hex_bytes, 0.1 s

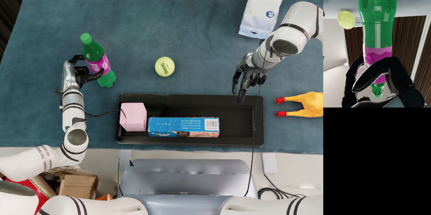R 155 718 376, -54 64 -54, 4 66 75, 69, tips -20 82 131, -31 140 143, -31 76 88, -43 83 71, -60 84 59. L -274 720 510, 73 0 69, -69 0 73, 59, tips 27 86 125, 48 135 141, 41 79 87, 54 83 72, 65 80 56. Camera 835, -8 90 44, 100 9 0

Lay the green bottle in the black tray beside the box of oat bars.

78B82273C7BE80E7F246A8008008008008008008008008008008008008008008008067FF7FF800800800E01800800800800800800800800800800800800800800800
